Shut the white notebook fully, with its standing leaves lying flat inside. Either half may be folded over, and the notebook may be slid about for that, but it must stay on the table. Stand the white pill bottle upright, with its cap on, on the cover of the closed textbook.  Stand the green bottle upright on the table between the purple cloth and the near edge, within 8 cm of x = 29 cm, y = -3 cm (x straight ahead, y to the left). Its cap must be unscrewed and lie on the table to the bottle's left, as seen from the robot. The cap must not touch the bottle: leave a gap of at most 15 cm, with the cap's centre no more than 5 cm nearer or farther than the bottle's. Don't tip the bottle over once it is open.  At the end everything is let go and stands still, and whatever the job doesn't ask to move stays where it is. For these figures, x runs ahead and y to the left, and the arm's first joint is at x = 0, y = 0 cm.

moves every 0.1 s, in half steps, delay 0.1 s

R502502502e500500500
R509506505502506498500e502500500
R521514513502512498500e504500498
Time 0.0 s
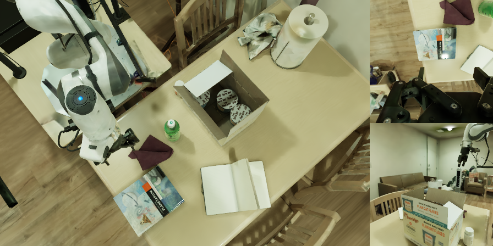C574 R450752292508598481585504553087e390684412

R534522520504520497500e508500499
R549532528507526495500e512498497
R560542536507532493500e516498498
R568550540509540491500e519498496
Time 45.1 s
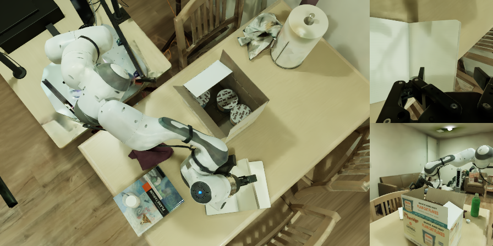C574 R562816282554582520580443517087e435732338

R505522476
R504518480
R503510488
R503502494
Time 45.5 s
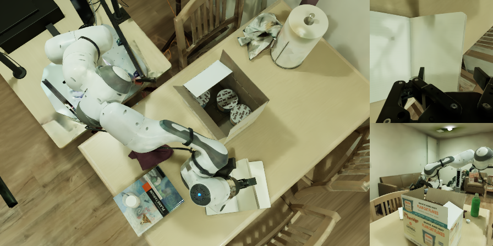C574 R563819279555582519580443516087e436734338

hold
R498496500
R496496500
R496498502
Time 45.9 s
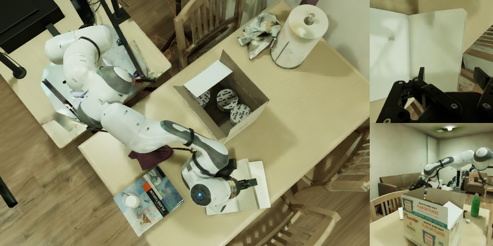C574 R563819279555582518580442516087e437735338

R496498502
R496500503
R496500503
R496498503
R496500503
R496498503
R496500503
R496500503
R496500503
R496500503
R496500503
R507518505502498500500
R521534507
R535554506
R550570506
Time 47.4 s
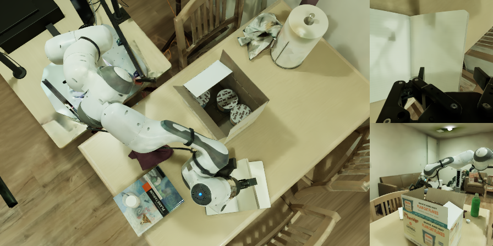C574 R563821280554582519581443517087e437736338

R525556497501500492489
R496536485502502486489
R461516475502502482482
R436498478503500478490
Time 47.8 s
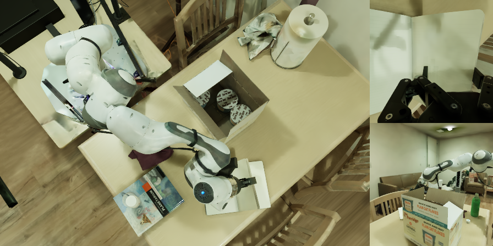C574 R564828280556581518580442516075e437738336

R425496485505498478482
R417506490504498480490
R428504499504496480482
R439500507504496480490
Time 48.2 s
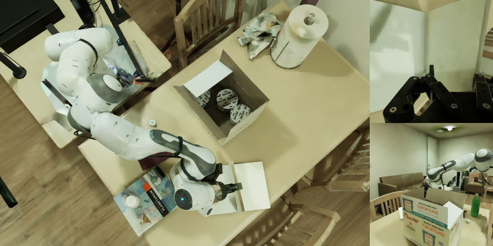C574 R552829276562576519575435515056e426736332

R451500508502498480483
R459500507502498480492
R467504506502498480486
R473506503502498480493
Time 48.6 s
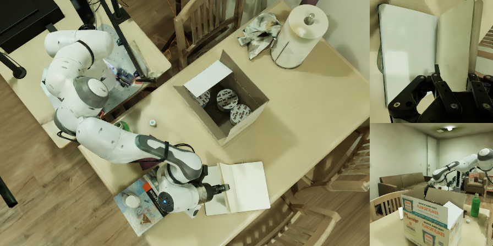C574 R542832276566572521571431515037e416735329

R482506500500500480490
R488508497500500480495
R497508496502500482493
R503506494502500482500
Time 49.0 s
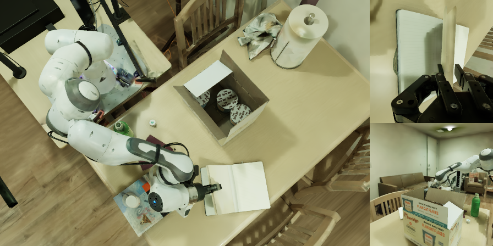C574 R536835277568570521568429515026e411736328

R507502491502502482500
R511498491502502482500
R515494492500502484476
R517490492500502486476
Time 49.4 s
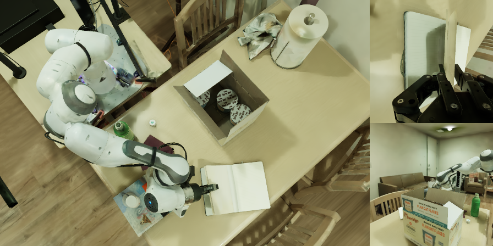C574 R535837277570568522567427515019e408738327

R519488492499502488480
R519486492501502488489
R515494490501502490494
R509500489501502492495
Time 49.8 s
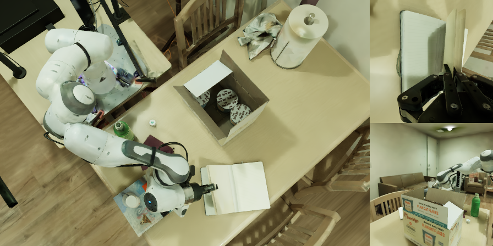C574 R536835277571567522565425515005e408738327

R509502489501502492495
R509502489501502494495
R509502489
R509500491
